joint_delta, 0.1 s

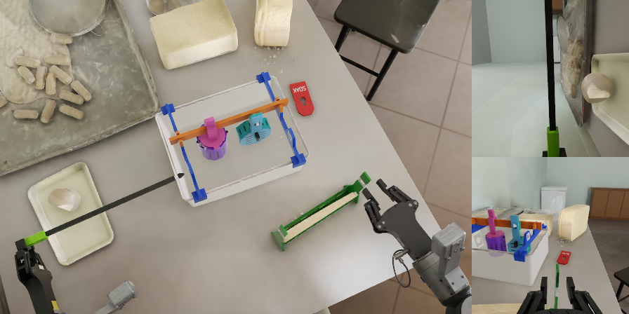R joints -69 41 9 -120 28 -36 -9, 292 -297 129, 98 17 -7, 17 -99 0, 25. L joints 28 14 -9 -103 72 -2 13, 440 333 113, 100 7 0, 0 -2 -100, 15. Camera 181 27 968, 30 -12 -94, -38 -93 0

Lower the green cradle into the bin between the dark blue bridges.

R526505490504505515498502 L500500500500500500500485
